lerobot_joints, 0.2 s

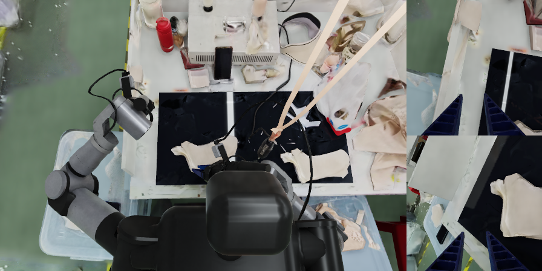R joints -10 -26 37 -131 -41 61 -60, 258 80 109, 30 78 -55, 45 -63 -64, 32. L joints -44 61 -19 -116 49 97 34, 469 288 215, 53 11 -84, 21 -98 1, 31. Camera 44 53 1224, 29 0 -96, -1 -100 0
{"right_j1.pos": -10.4, "right_j2.pos": -26.2, "right_j3.pos": 37.2, "right_j4.pos": -130.7, "right_j5.pos": -40.6, "right_j6.pos": 61.0, "right_j7.pos": -60.2, "right_grip.pos": 31, "left_j1.pos": -44.5, "left_j2.pos": 60.9, "left_j3.pos": -19.0, "left_j4.pos": -115.7, "left_j5.pos": 48.9, "left_j6.pos": 97.1, "left_j7.pos": 33.9, "left_grip.pos": 30}

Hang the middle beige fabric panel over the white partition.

{"right_j1.pos": -1.7, "right_j2.pos": -33.2, "right_j3.pos": 34.4, "right_j4.pos": -139.4, "right_j5.pos": -45.9, "right_j6.pos": 56.8, "right_j7.pos": -61.5, "right_grip.pos": 31, "left_j1.pos": -45.0, "left_j2.pos": 62.3, "left_j3.pos": -20.4, "left_j4.pos": -115.9, "left_j5.pos": 49.5, "left_j6.pos": 96.2, "left_j7.pos": 33.0, "left_grip.pos": 31}
